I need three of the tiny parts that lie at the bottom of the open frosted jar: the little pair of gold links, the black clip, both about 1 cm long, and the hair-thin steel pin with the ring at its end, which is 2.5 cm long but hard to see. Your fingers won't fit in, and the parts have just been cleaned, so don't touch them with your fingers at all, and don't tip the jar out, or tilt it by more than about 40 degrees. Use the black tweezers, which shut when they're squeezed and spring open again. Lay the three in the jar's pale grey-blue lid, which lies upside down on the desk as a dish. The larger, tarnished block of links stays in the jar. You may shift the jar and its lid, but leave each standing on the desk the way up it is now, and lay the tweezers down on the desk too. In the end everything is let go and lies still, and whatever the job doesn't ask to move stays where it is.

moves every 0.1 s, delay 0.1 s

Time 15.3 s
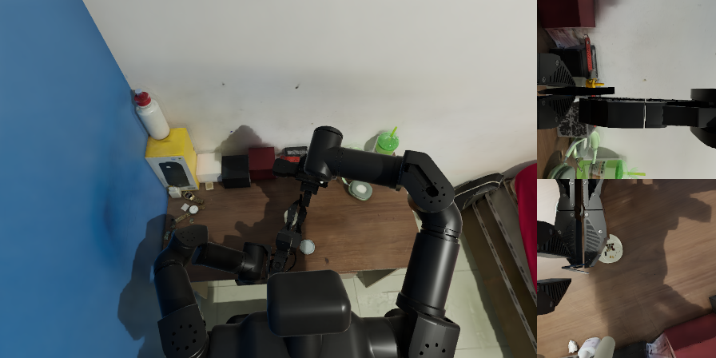C562 R530755365500600501528499596025e586658322 L526760366528505596596500471010e431724307

R493502501e487492499
R495499503
R495500502
R496500501
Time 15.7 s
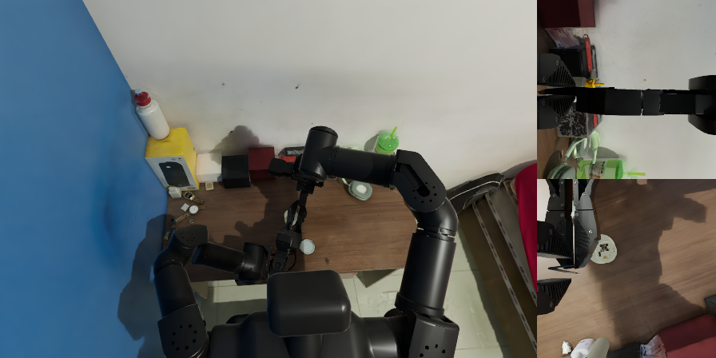C562 R528755365500600501528499596025e583656322 L526760366528505596596500471010e431724307

R497501501
R498501500499500500485
R499501499499500500485
R500501499499500500488
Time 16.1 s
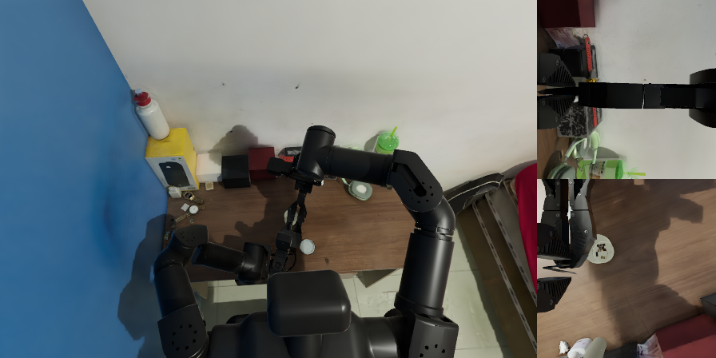C562 R527755366500600501528500596013e581656322 L526760366528505596596500471010e431724307

hold
hold
hold
hold
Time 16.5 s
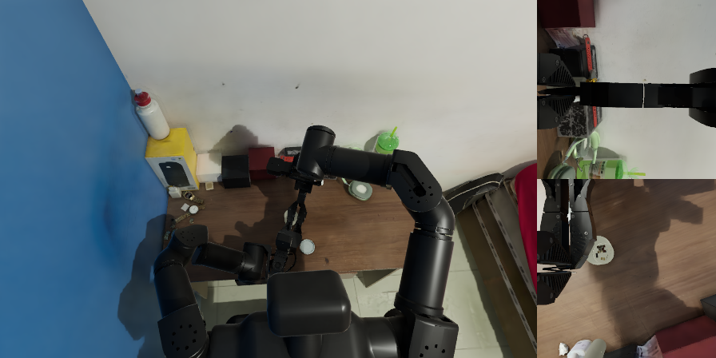C562 R527755365500600500528500596009e581656322 L526760366528505596596500471010e431724307

hold
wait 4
L500500500500500500518
L500500500500500500518
L500500500500500500514
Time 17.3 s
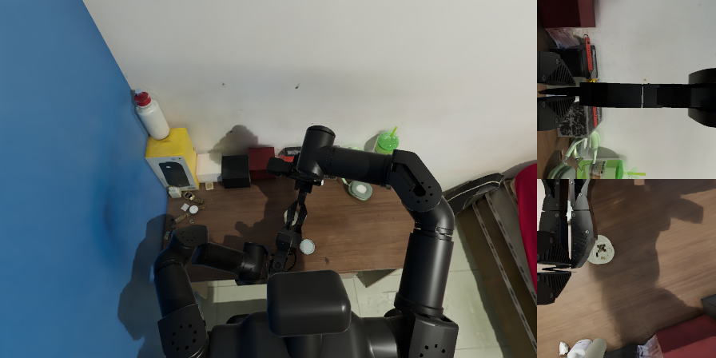C562 R527755366500600500528500596008e581657323 L526760366529505596596500471022e431724307

L500500500500500500506
hold
hold
hold
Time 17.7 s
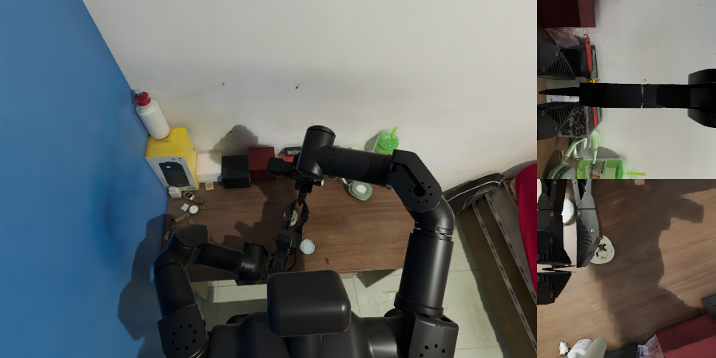C562 R527755366500600500528500596008e581657323 L526760366529505596596500471027e430725306

hold
L495499486
L490499472
L478502481499492501500e484516483
L468504497499485501500e485522479
L476502503499488499500
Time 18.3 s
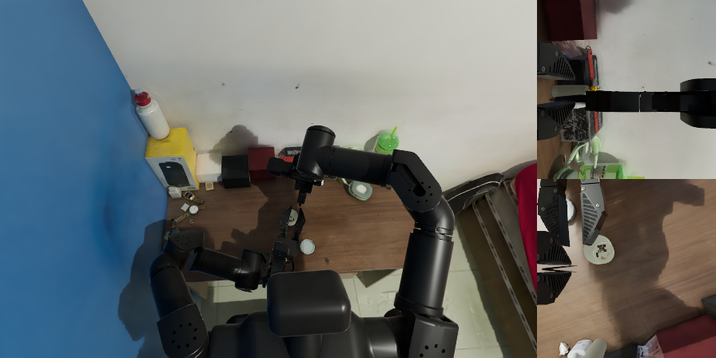C562 R527755365500600500528500596008e581657323 L517760360518505598598501482027e426728302

L477500502500489499500
L468500501500486500500e484528467
Re497495498 L473503500499488500500e485528466
Re497494498 L471504499498487499500
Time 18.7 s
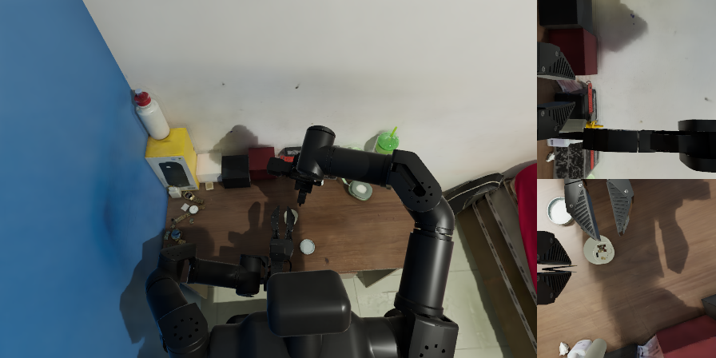C562 R526755365499600499528501596008e581656322 L507760360502505600600501498027e422737292

R502500502 L466500499500486499500
L468503498499487500500
L468504496499487500500e496525458
L465502494499486499500
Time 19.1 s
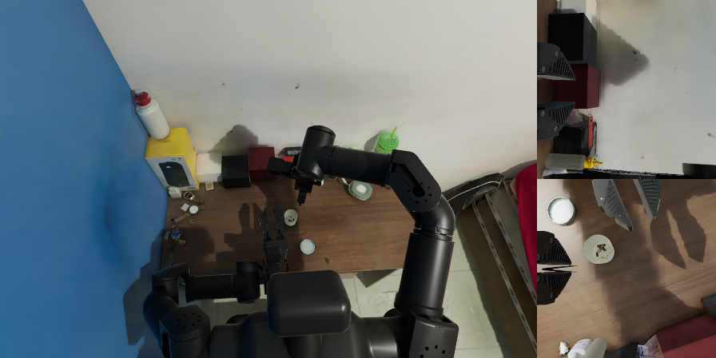C562 R527755366500600500528500596008e581655322 L495759359484503599599500516027e420746277

L466506494498487499500
R497500498 L468503493499487500500e504518461
R494500497 L465503491499486500500e507519455
R494500498 L467505490498487499500
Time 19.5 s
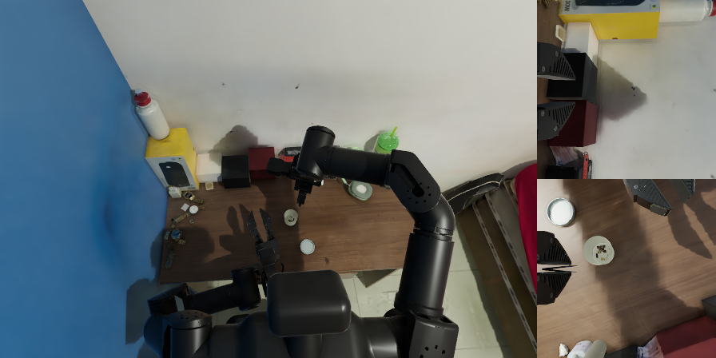C562 R526756365500600500528500596008e580655322 L481760355466504594594500534027e421753262

R492500498501500501500 L466505489499487499500
R490501497501500502500 L466503488500486500500e511511461
R490502495501500502500 L467505487499487500500e513511460
R491503496501500503500 L466506485499487499500
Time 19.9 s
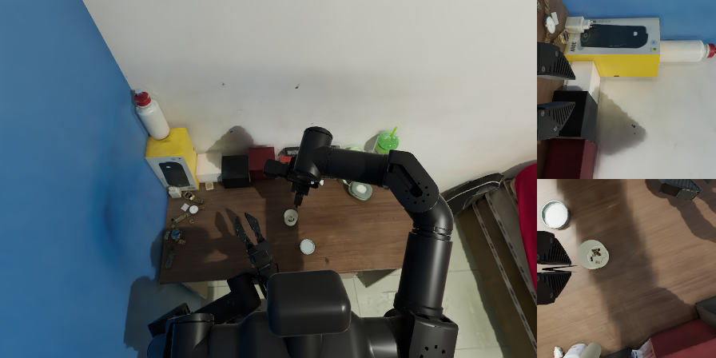C562 R523756364499600501528500596008e580655322 L470760351452504587587500548027e424757250

R491504496501501503500 L465505484499486499500
R492505496501501503500 L466504484499487500500e515505466
R493507497500500503500 L466505483499487500500
R496509498500501503500 L465507482499487499500
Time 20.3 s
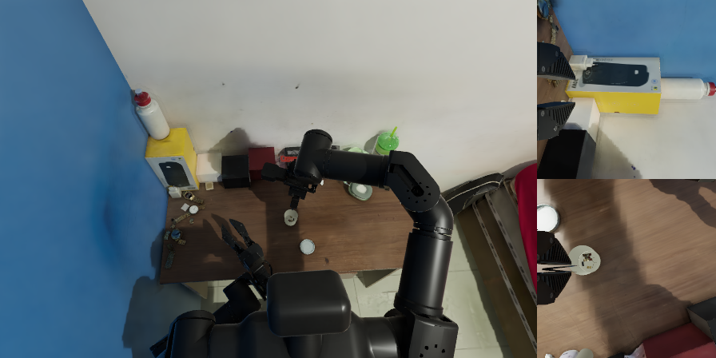C562 R520758362494600502529500596008e581657323 L455762343435505576576500565027e430759236

R497509499501501503500 L469505485499489499500e513501474
R498506499 L480505490499493500500e515501477
R499502499 L483505491499494500500
L483505491499494500500
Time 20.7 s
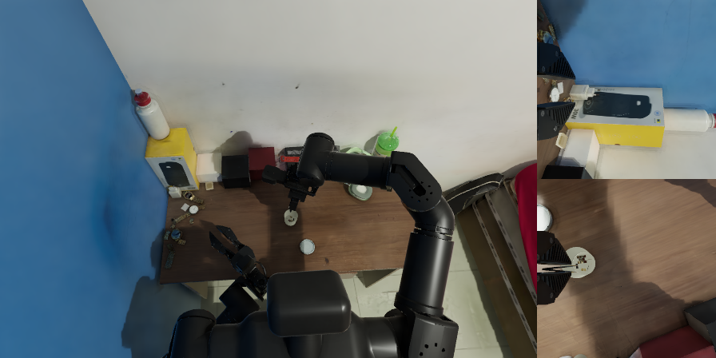C562 R519760361492600503529499596008e582659323 L446762339427505568568500573027e434760228

L484504492500494500500e514500483
Re503506502 L487504494500496500500e520500480
Re503506502 L488506493499496499500
L490504495499496500500
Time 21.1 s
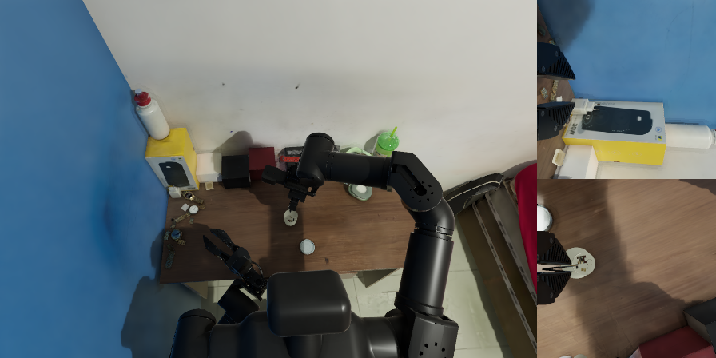C562 R519760361492600503529500596008e583659323 L440764336423505563563499578027e440759222

L492503496499497500500e518500486
L493503496e522499483
L491505494499497500500
L492502496500497500500
